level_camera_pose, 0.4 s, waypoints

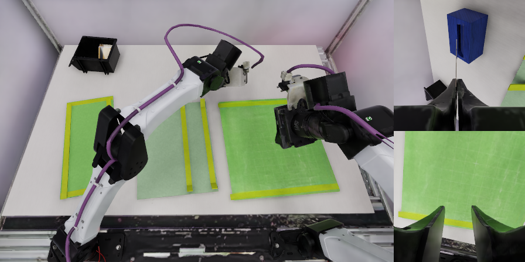R 237 539 260, -14 86 50, 96 0 28, 35. L 12 583 510, 1 70 71, 7 71 -70, 0. Camera 709, 1 89 45, 100 -1 0
R559635315486586550596500528035 L503646378501570571507571430000

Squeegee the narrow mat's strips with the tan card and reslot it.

R559635315486586549596500528036 L503649381499568573508573432000
